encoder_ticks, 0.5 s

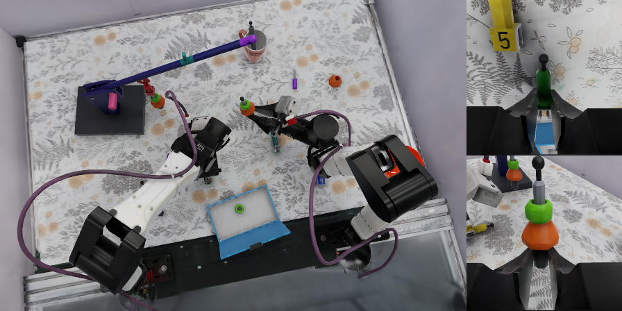R joints 17 108 28 82 -38 -2, 366 -84 111, 57 82 2, 82 -57 7, 18. L joints -44 109 73 -48 -6 -43, 243 68 23, 15 1 -99, -1 -100 -1, 14. Camera 116 9 883, 18 -3 -98, -18 -98 0
2242,3279,2369,2982,1615,2023,18,1548,3288,2880,1498,1979,1564,14

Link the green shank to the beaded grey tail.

2242,3276,2370,2976,1615,2026,0,1509,3024,2817,1802,1873,1771,0
